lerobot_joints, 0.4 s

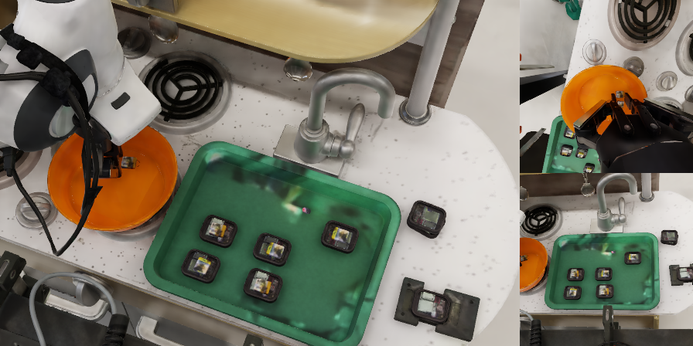R joints 31 56 -12 -107 31 160 60, 559 159 35, 0 0 -100, 92 40 0, 26. Camera 153 -209 954, 44 18 -88, 38 -93 0
{"j1.pos": 30.9, "j2.pos": 56.4, "j3.pos": -12.4, "j4.pos": -107.2, "j5.pos": 31.2, "j6.pos": 160.0, "j7.pos": 60.4, "grip.pos": 30}

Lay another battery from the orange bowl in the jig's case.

{"j1.pos": 31.0, "j2.pos": 56.3, "j3.pos": -12.2, "j4.pos": -107.7, "j5.pos": 31.5, "j6.pos": 160.5, "j7.pos": 60.8, "grip.pos": 9}
